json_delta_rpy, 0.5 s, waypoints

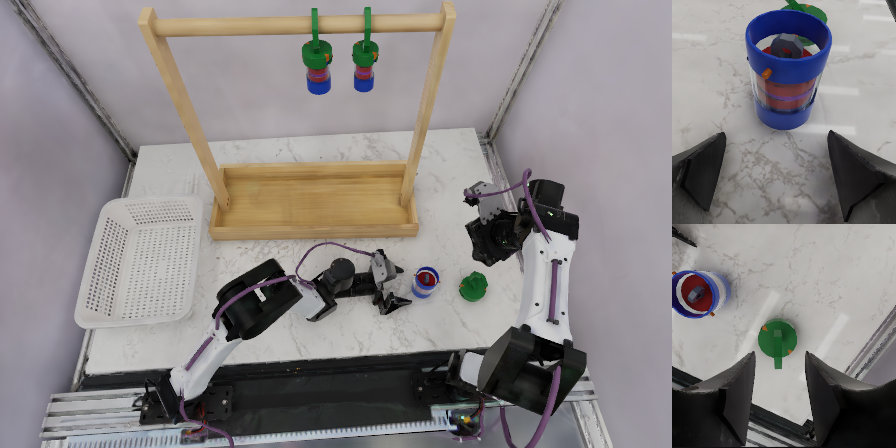R 261 -376 181, 45 25 -86, 52 -85 3, 40. L 245 -216 24, 8 -99 -10, -100 -9 3, 82. Camera -105 -36 965, 50 -2 -87, -6 -100 -1

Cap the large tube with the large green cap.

{"right": {"position": {"x": -38.9, "y": -24.4, "z": -51.9}, "rotation": {"roll": -5.9, "pitch": 13.2, "yaw": -1.0}}, "left": {"position": {"x": -1.4, "y": -6.3, "z": 8.5}, "rotation": {"roll": -1.5, "pitch": -1.6, "yaw": 0.0}, "grip": 0.97}}
